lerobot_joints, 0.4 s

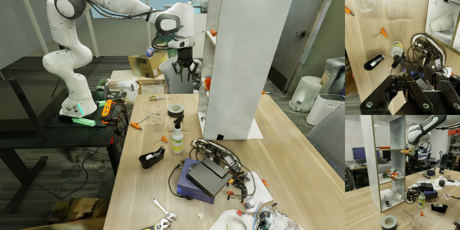R joints -39 17 36 -101 -18 118 92, 634 -95 438, 3 -11 -99, 100 3 3, 28. Camera 579 -1000 872, -1 80 -59, 100 1 0
{"j1.pos": -39.2, "j2.pos": 17.0, "j3.pos": 36.4, "j4.pos": -101.5, "j5.pos": -18.5, "j6.pos": 118.0, "j7.pos": 91.9, "grip.pos": 35}

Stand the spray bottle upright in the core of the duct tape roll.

{"j1.pos": -41.3, "j2.pos": 18.0, "j3.pos": 33.5, "j4.pos": -105.8, "j5.pos": -15.2, "j6.pos": 122.5, "j7.pos": 102.2, "grip.pos": 36}
